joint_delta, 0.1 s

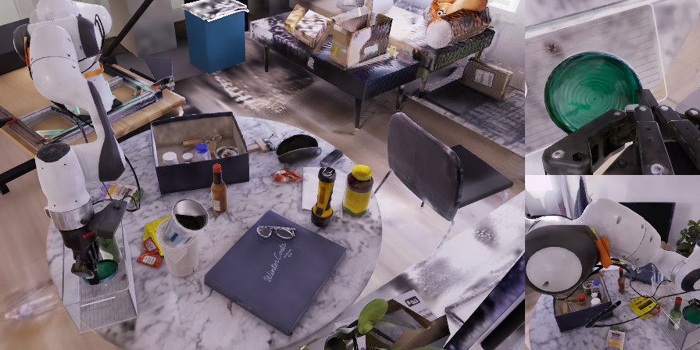R joints -33 63 1 -63 1 142 102, 705 -450 95, 24 -14 -96, 67 -70 26, 3. Camera 1427 -648 972, -50 57 -65, 75 66 0

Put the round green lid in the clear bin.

R506550494543494527501497
